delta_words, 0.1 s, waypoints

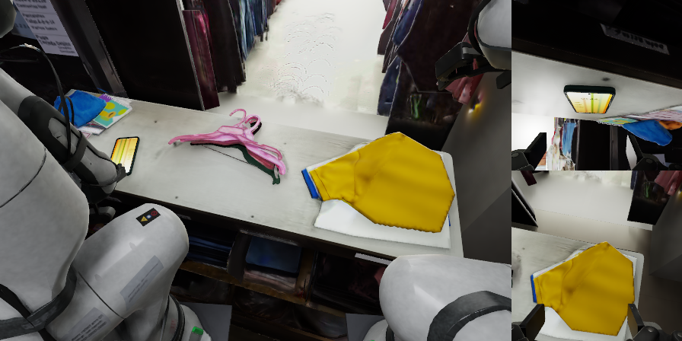R 353 311 438, 7 87 49, 100 -3 -8, 90. L -460 632 552, -9 50 86, -100 0 -10, 89. Camera 1259, -3 77 64, 100 4 0

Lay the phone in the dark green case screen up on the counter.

L right 3 up 5 near 4 tipaway 0 open 1
